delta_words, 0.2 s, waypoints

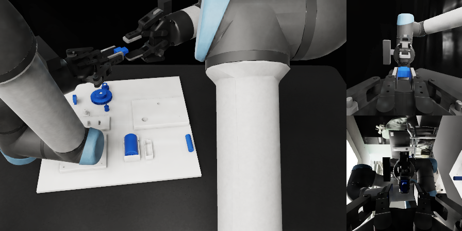R -88 451 681, -78 0 -62, 0 100 0, 38. L -130 453 649, 78 0 62, 62 0 -78, 19. Camera 697, 1 70 71, 100 -1 0

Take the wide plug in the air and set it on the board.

R left 3 down 1 near 2 tipaway 0 close 1 L right 0 tipaway 0 close 19
